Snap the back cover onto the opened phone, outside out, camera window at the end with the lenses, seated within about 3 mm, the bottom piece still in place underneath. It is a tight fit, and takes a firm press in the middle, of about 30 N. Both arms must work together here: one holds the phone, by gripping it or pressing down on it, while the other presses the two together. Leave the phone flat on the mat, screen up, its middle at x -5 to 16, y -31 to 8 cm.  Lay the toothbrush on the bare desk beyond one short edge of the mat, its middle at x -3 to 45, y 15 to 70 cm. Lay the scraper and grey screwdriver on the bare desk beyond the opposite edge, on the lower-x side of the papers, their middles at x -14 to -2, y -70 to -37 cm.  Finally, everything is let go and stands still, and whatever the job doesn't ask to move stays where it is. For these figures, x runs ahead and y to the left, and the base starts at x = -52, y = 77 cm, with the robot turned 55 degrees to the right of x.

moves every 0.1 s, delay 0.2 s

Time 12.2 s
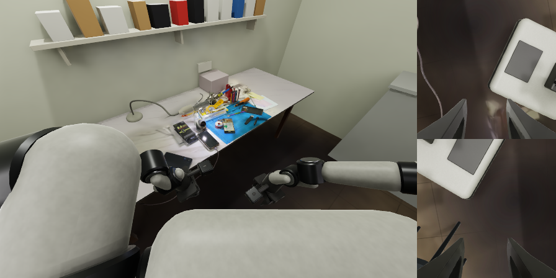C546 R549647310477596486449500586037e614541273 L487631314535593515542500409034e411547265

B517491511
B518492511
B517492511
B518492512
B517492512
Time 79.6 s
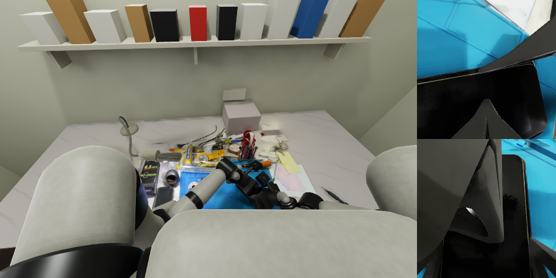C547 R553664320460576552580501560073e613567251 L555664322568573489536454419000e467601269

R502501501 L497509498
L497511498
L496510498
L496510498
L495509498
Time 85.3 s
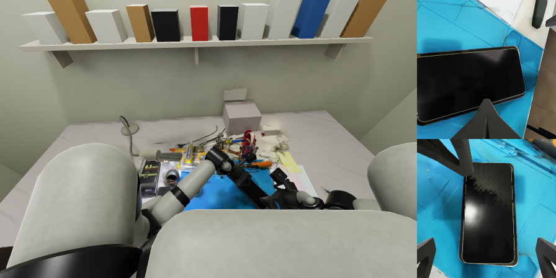C547 R560645311461577551580501560087e620543249 L545649323567574490537455419000e458599268

done
